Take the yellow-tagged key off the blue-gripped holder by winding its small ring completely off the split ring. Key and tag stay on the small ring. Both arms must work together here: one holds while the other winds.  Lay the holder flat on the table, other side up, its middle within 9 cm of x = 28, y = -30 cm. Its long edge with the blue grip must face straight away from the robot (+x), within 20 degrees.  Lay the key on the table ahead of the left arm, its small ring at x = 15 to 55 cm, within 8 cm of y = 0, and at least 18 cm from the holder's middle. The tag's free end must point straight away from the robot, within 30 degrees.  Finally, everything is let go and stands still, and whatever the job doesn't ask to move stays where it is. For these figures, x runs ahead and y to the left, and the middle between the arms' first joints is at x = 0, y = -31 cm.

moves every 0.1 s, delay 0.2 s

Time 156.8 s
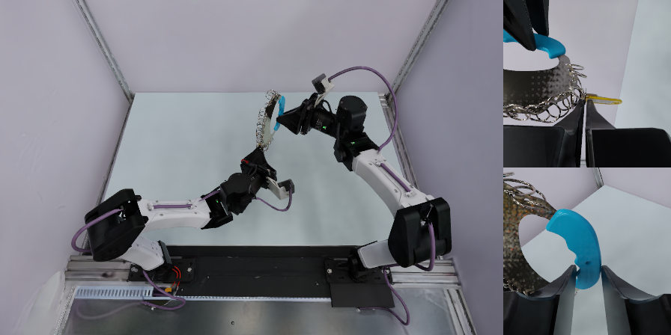C559 R520661389416506553552534578027 L508678372552503585511599489002

R504486506507500500490 L502495500502503501499
R504486506507500500490 L501495500502503500499
R504486506507500500490 L501495500502503500499
R504486506507500500490 L502495500502503501499
R504486506507500500490 L502495500502503501499
R504486506507500500490 L502495500502503500499
R504486506507500500490 L502495500502503500499
R504486506507500500490 L502495500502503500505
R504486506507500500490 L502495500502503500500
R504486506507500500490 L502495500502503500500
R504486506507500500490 L502495500502503500500
R504486506506500500490 L502495500502503500500
R503486505506500500490 L502495500502503500500
R503486505506500500490 L502495500502503501500
R503486505506500500490 L502495500502503501500
R503486505506500500490 L502495500502503500500
R503486505506500500490 L502495500502503500500
R503486505506500500490 L502495500502503500500
R503486505506500500490 L502495500502503500500
R503486505506499500490 L502495500502503500500
R503485505506499500490 L501495500502503500500
R503485505506499500490 L502495500502503500500
R503485505506499500490 L502495500502503500500
R502485505506499500490 L501495500502503500500
R502485505506499501490 L501495500502503500500
R502485505506499501490 L501495500502503500500
R502485505506499501490 L502495500502503500500
R502485504506499501490 L502494500502503500500
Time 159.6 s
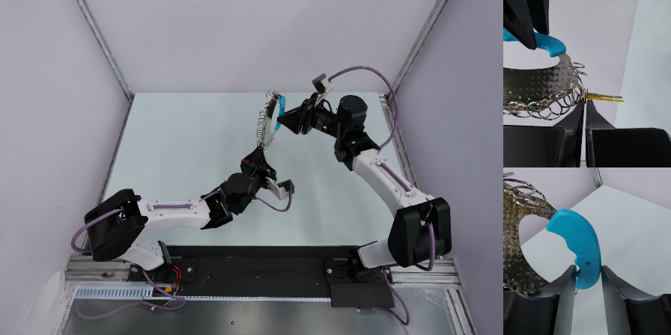C559 R520661389416506554552534578027 L508678372553503585511599489002

R502485504506500501490 L502494501502503500500
R502485504506499501490 L502495500502503500500
R503485505506499501490 L502494500502503500500
R502485504506499501490 L502494500502503500500
R502485505506498501490 L502495501502504501500
R502485507506497501490 L502495501502505501500
R501485508506496501490 L502495500503506501500
R501485508506496501490 L501494500503506501500
R501484508507496501490 L501494500503506502500
R502483508507496501490 L502493500503506501500
R503482507508497501490 L502493500503506501500
R503483507507498501490 L502494500503505501500
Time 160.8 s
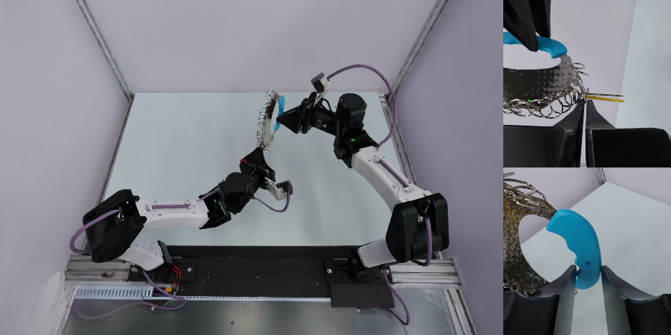C559 R520662390414507551550535580027 L508678372555504583510599489002

R503484506508498501490 L502494499503504501500
R503483506508499501490 L502494499503504501500
R503483506508499501490 L502494500502503501500
R503483505508499501490 L502494500502503500500
R503483505508499501490 L502494500502503500500
